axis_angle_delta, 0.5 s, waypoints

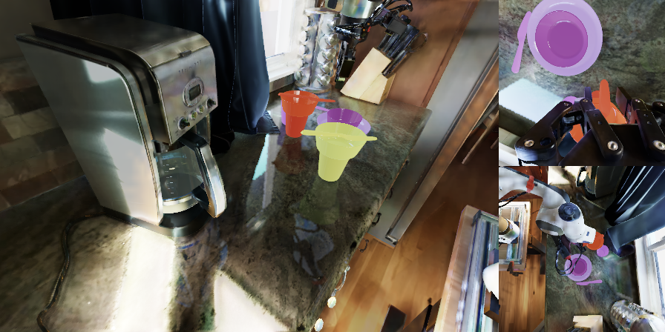R 538 -173 193, 7 -9 -99, -48 87 -12, 38. Camera 267 534 420, 52 -60 -61, -75 -66 2

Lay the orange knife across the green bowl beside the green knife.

position: 5.6 3.3 0.4; rotation: 0.64 0.47 -0.60 6.9; gripper: 3.9
